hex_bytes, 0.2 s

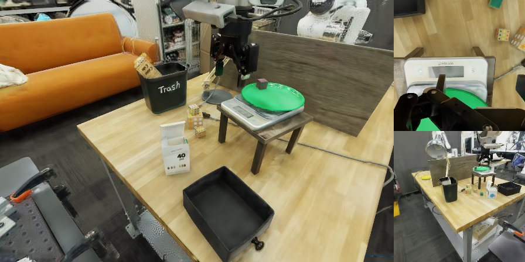R 84 210 483, -1 100 -1, -51 0 86, 88. Camera 448, 0 61 79, 100 0 0

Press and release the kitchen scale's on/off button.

7FA8017FE7FE8087FF001
